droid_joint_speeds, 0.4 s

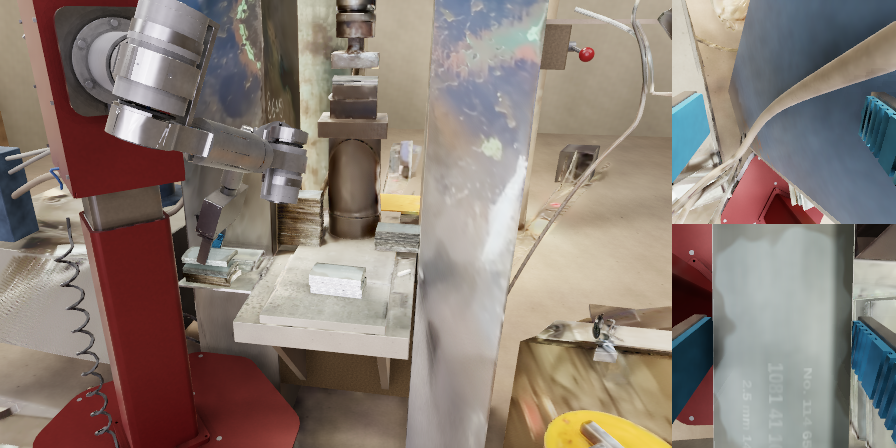R joints 157 -115 -10 47 -86 64 -63, 192 102 53, -23 28 -93, 74 68 2, 65. L joints -46 19 121 122 29 137 -120, 255 454 475, 55 -4 -83, 47 -81 35, 74. Camera -160 -951 550, 52 77 -37, 83 -56 0

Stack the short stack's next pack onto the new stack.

[0.00, 0.00, 0.00, 0.00, -0.01, 0.00, 0.01, 0.68, 0.00, 0.00, 0.00, 0.00, 0.00, 0.00, 0.00, 0.00]
